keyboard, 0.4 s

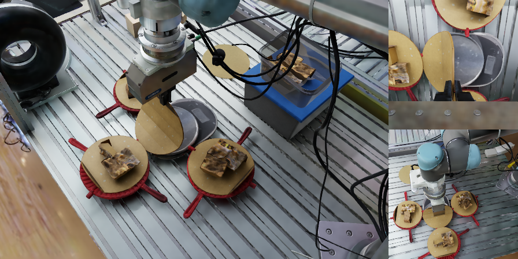R -53 574 499, 1 100 0, 77 0 64, 3. Camera 729, 2 81 59, 100 -2 0

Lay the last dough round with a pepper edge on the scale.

> d11 f15 w9 x3
